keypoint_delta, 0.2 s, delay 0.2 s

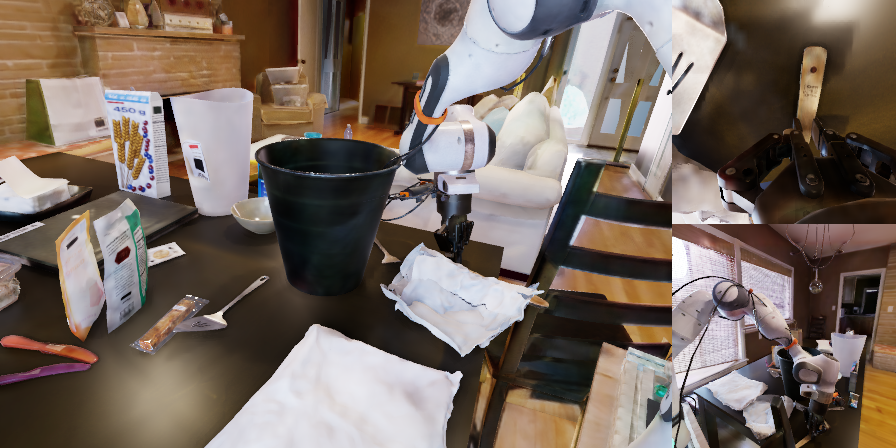R 296 456 842, 10 98 -18, 73 5 68, 18. Camera 471, 2 41 91, 100 -4 0

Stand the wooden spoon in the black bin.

R501490498514501510488499486
